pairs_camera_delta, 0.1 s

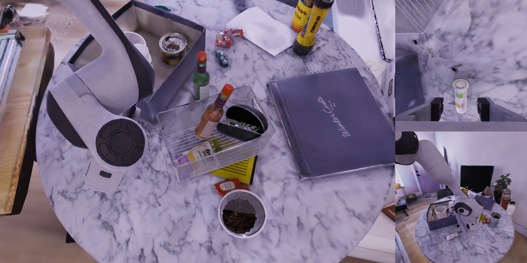R -201 40 640, -33 8 94, -34 92 -20, 43. Camera 670, 0 -45 -89

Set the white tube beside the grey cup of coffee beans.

position x=+1 y=+1 z=+2 rotation rx=+0.0 ry=+0.0 rz=-0.1 grip=+2
